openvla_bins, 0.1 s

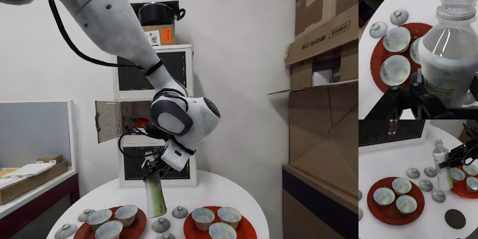R -97 209 555, -55 71 43, 72 15 68, 56. Camera 459, -4 -100 -6

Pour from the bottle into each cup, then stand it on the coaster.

139 128 126 128 137 131 46
